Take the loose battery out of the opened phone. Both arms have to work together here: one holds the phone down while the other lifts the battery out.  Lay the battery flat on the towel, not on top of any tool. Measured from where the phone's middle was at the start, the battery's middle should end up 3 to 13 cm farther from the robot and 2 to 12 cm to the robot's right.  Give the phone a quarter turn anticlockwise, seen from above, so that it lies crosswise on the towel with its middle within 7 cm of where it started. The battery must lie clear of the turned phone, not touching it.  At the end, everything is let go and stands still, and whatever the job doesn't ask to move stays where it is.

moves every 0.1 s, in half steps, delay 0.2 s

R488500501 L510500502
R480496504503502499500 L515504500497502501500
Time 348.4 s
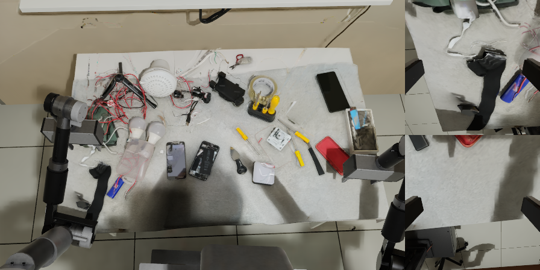C567 R627781330501600498600499494082e634767268 L413781354500600498600500495082e405762289

R476496504 L519504502
R478498505504502500500 L519502502
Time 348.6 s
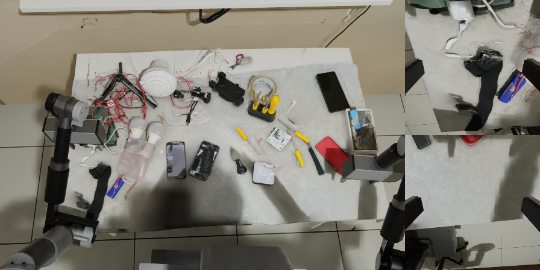C567 R626781329500600498600499494082e633768268 L415780355501600498600499495082e406762289

R489496506 L509502500
R487496505 L509504500497502501500
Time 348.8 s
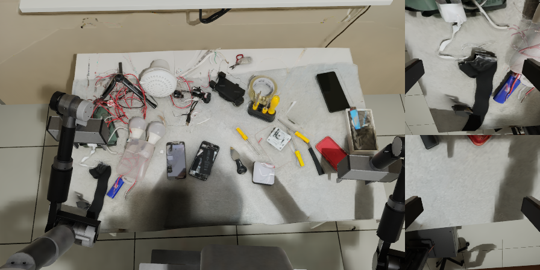C567 R623781330500600499600499494082e631768268 L418780355501600498600499494082e407762290

R480496506 L514504502
R478496505504502500500 L519504502497502501500
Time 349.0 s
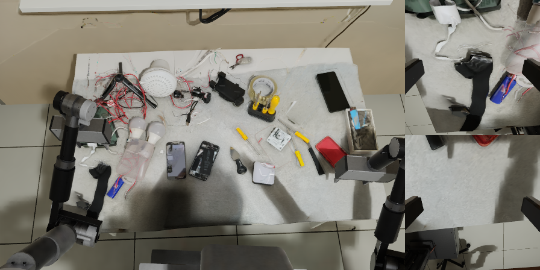C567 R621782330500600500600500493082e630768268 L419780355501600498600499493082e408762290

R478496505 L519504502e525498507
R476498504 L519502502497502501500e525498507
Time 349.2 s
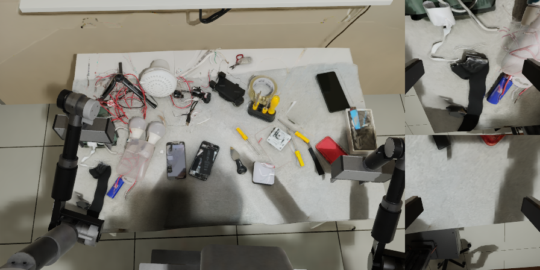C567 R618782330500600500600500493082e628769268 L422780356501600497600499493082e410762291

R475496506503502499500 L522502501
R477496507e497500503 L521504503497502503500
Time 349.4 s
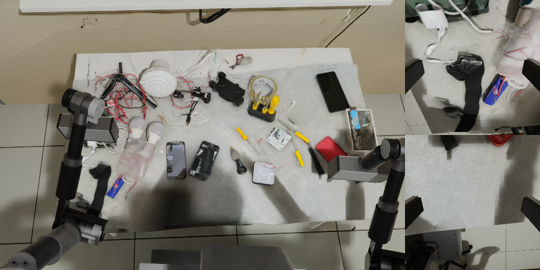C567 R616782330500600501600500493082e627769268 L424780356500600497600500492082e412762292

R486496507504502500500e503500503 L513504501
R487496505504502500494 L511502500497502501500
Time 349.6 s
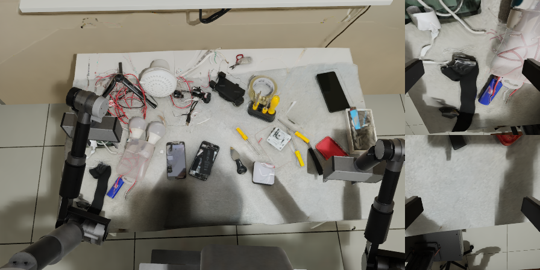C567 R612782330501600501600500492082e624769268 L427780357500600496600499491082e414761293

R480496504503502499494 L516504503
R478498505 L518504504497502501500
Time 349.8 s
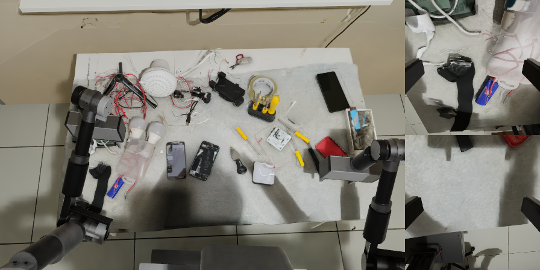C567 R610782330501600503600500492080e624769268 L429780357500600496599500490082e416761293

R477496507504502500500 L519504502
R475496506 L519504502497502501500
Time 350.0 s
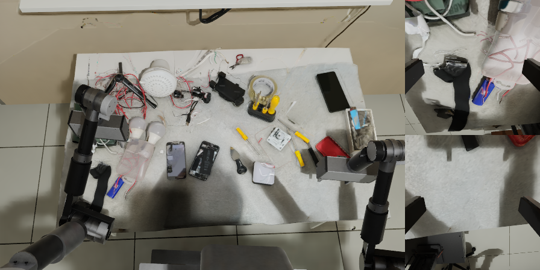C567 R607782330501600503600499492077e622769268 L431780358500600495599500489082e417760294

R476498504 L519504502
R478496505503502499500 L519502502497502501500
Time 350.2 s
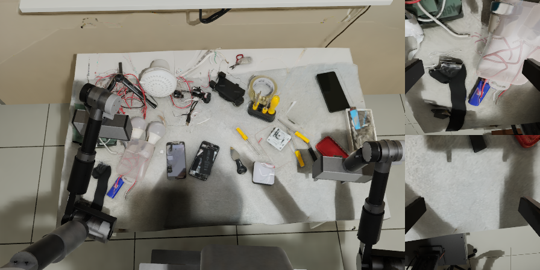C567 R604782331501600504600500492077e621770268 L434780358500600494599500488082e419760295

R486496507 L511502500
R484496506504502500500 L511504500
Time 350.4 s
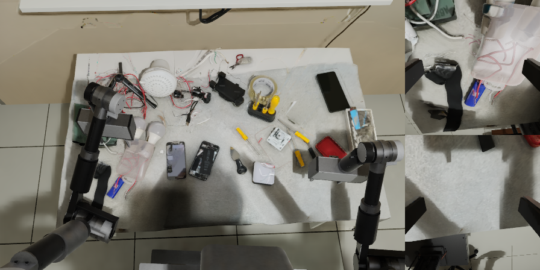C567 R601782330501600505600500492077e619770268 L437780359500600494599500488082e420759296

R480496506 L516504503497502501500
R478498505 L518504504
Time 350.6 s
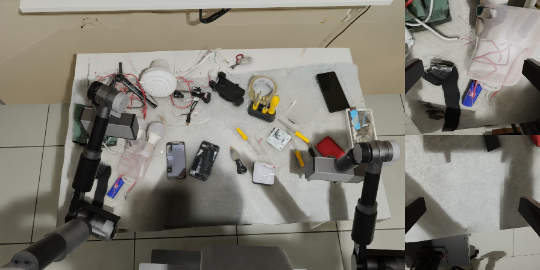C567 R599782331501600506600500491077e617770268 L439780359499600493599500487082e421759296

R475498506503502499500 L519504502497502501500
R475496506 L519504502
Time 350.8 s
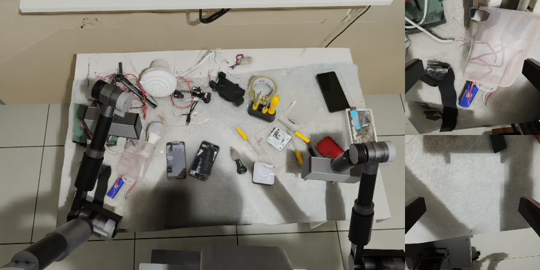C567 R597782331501600507600500491077e616770268 L440780359499600493599500486082e422759297

R477496507504502500500e498498505 L518504504499502502500
R477496507e498498504 L519504502497504503500e493494510
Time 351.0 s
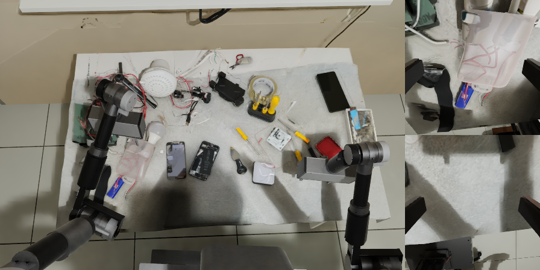C567 R593782331501600507600500491077e613770268 L444780360499600492599499485082e424758298

R487498505 L511504500e487494509
R486498507503502499495 L508504501
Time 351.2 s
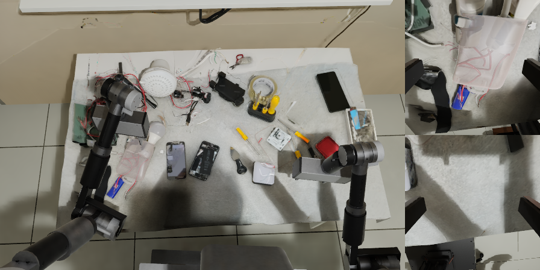C567 R590782331501600508600500490077e612770268 L447780361499600492599500484082e425757299

R480496506505502498495 L516504503
R476496504 L519504502497502501500
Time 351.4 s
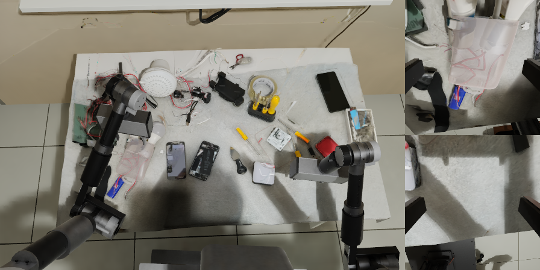C567 R588782331501600509600500490075e612770268 L449780361499600491599500483082e425756300

R476496504 L519504502
R477496507503502499500 L518504504497502501500e494492513
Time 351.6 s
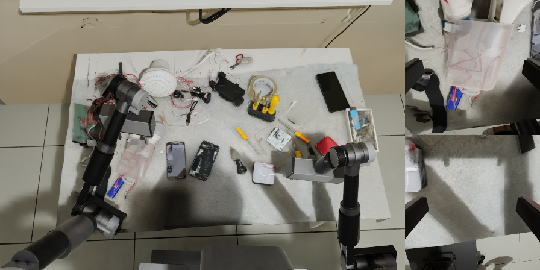C567 R586782331502600510600499490073e610770268 L450781361498600491599500483082e426756300

R477498507 L518504504e490490513
R477498507504502500500 L514504504498502504500
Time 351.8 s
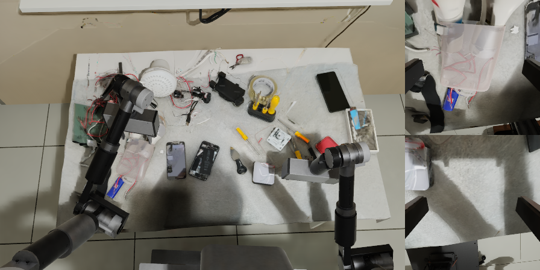C567 R582782331502599510600499490073e608770268 L454780362499600491598500482082e427755301

R486496507 L509504500
R485496504 L513504501497502501500
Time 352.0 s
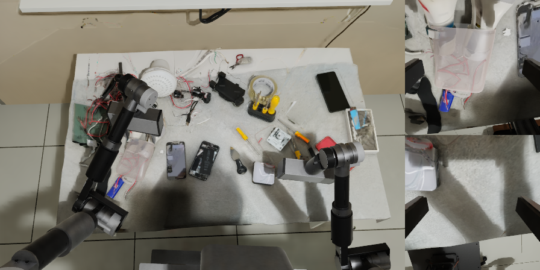C567 R579782332502599511599499490073e606770268 L456781363498600490598500481082e427754303

R480498506 L516504503
R477498507504502500500 L518502504497502501500e493490515
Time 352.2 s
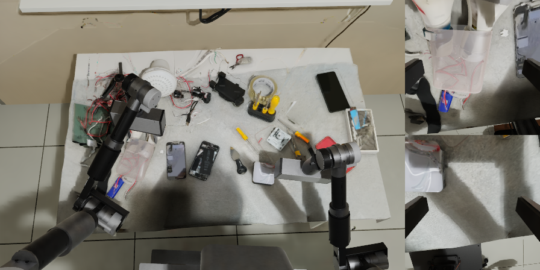C567 R577782332502599512599499490073e605770268 L458781363497599490598501480082e428753303

R475496506 L518504504e489488515
R475496506 L514504504499502502500
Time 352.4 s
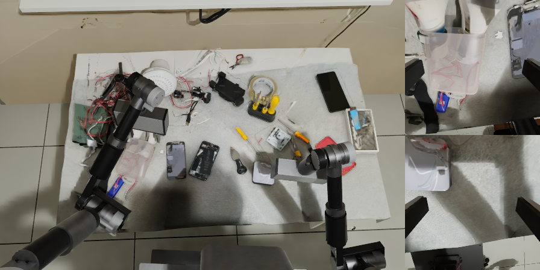C567 R574782332502599513599499489073e603770268 L461780363498599489598500480082e429752304

R477498507504502500500e495496506 L516504503
R477498507e497498507 L518504504497502501500
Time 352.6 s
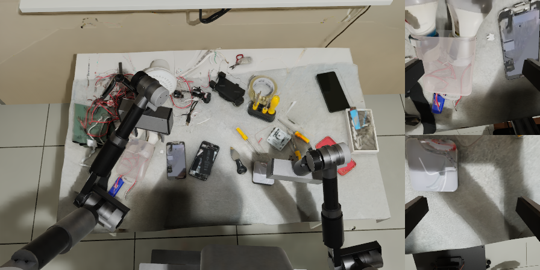C567 R571782332502599514599499489073e601770267 L463780364498599489598500479082e428751306

R487496505 L510504502e493488515
R486496507503502499494 L510504502497502501500e489488515
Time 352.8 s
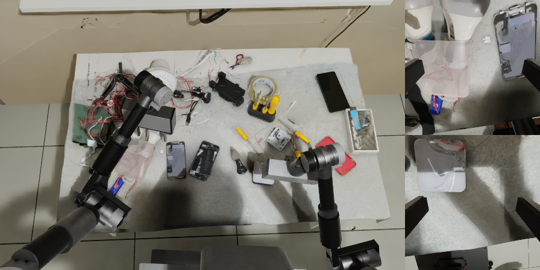C567 R568782332502599515599500488073e600770267 L466781365497599489598500478082e429750307

R479498508503502499494 L512504503
R478498505503502499500 L518504504497502503500
